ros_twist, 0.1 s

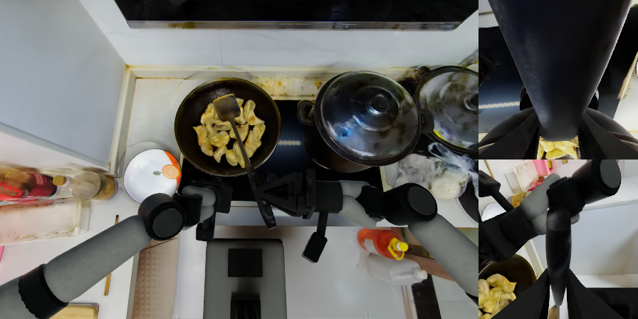R 390 -6 362, 7 98 -21, 22 19 96, 14. L 418 105 173, 32 -4 -95, 14 99 1, 32. Camera 351 39 763, 25 0 -97, 1 -100 0

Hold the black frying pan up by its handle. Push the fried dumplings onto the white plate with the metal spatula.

right_twist: {linear: {x: 0.000, y: 0.000, z: 0.000}, angular: {x: 0.00, y: 0.00, z: 0.00}}
right_gripper: {position: 0.000}
left_twist: {linear: {x: 0.003, y: 0.001, z: 0.040}, angular: {x: 0.00, y: 0.00, z: 0.00}}
left_gripper: {position: 0.000}
